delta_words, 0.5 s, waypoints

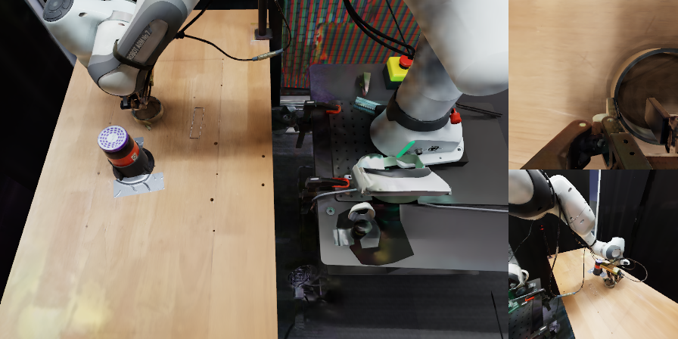R -319 720 565, 11 98 16, 6 16 -99, 32. Camera 747, -1 90 44, 100 1 0

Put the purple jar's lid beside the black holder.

R right 7 up 138 near 83 tipnear 6 cw 23 tipleft 7 open 46
